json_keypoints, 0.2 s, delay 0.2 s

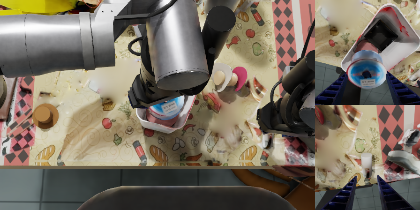R 271 -288 59, 0 0 -100, -15 -99 0, 41. L 326 -43 146, 0 0 -100, 33 -94 0, 74. Camera 148 1 858, 23 -4 -97, -1 -100 4
{"right": {"points": [271.2, -287.6, 178.5, 275.6, -257.4, 58.5, 266.3, -317.8, 58.6]}, "left": {"points": [325.4, -43.3, 266.5, 341.3, -88.0, 146.6, 310.3, 1.0, 146.4]}}

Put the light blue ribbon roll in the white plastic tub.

{"right": {"points": [269.9, -288.0, 142.3, 274.2, -257.5, 22.3, 264.8, -318.5, 22.4]}, "left": {"points": [319.7, -41.9, 220.6, 328.0, -66.7, 100.5, 310.5, -16.6, 100.7]}}
